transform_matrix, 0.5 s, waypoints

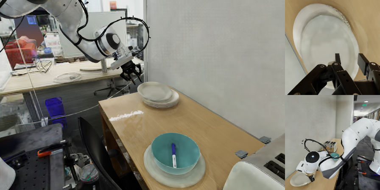R 647 391 131, 42 -26 -87, -75 43 -50, 38. Camera 266 -456 514, 39 80 -46, 90 -44 -1
matrix: -0.503 -0.753 0.424 0.647 -0.864 0.433 -0.256 0.391 0.009 -0.495 -0.869 0.131; gripper: 0.038

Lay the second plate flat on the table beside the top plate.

matrix: -0.501 -0.454 0.737 0.648 -0.862 0.336 -0.379 0.429 -0.076 -0.825 -0.560 0.081
